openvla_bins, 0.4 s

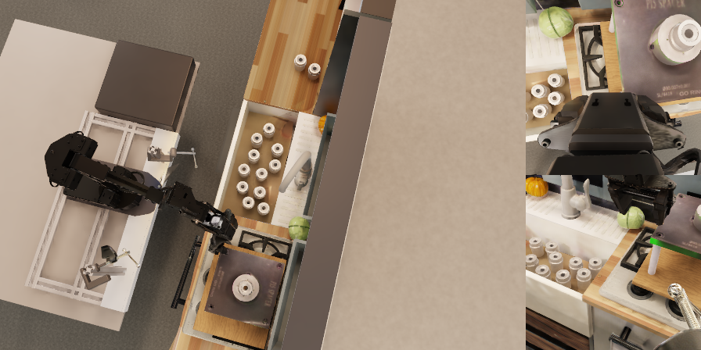R -82 141 1066, 25 41 88, -38 87 -31, 50. Camera 1241, 0 -21 -98

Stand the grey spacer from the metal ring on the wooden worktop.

151 178 92 113 199 145 255
